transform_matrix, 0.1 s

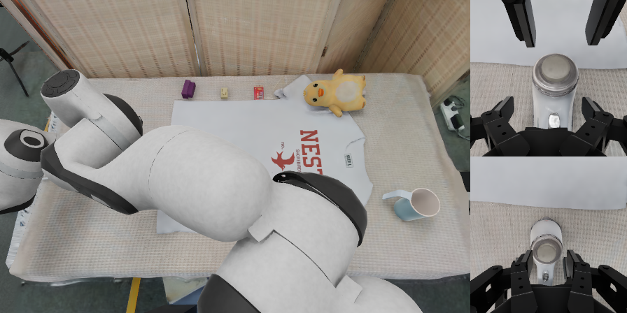R 481 299 151, -3 4 -100, -100 -2 3, 43. L 492 343 71, 1 -66 -75, -100 -1 0, 85. Camera 185 -22 842, 40 2 -92, -1 -100 -3
right matrix: 0.017 -0.999 -0.032 0.481 -0.999 -0.018 0.039 0.299 -0.040 0.032 -0.999 0.151; gripper: 0.043
left matrix: 0.003 -1.000 0.006 0.492 -0.749 -0.006 -0.663 0.343 0.663 -0.003 -0.749 0.071; gripper: 0.085

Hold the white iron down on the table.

right matrix: 0.000 -1.000 0.002 0.489 -1.000 0.000 -0.003 0.306 0.003 -0.002 -1.000 0.146; gripper: 0.044
left matrix: 0.008 -1.000 0.000 0.490 -0.754 -0.006 -0.657 0.341 0.657 0.005 -0.754 0.070; gripper: 0.045
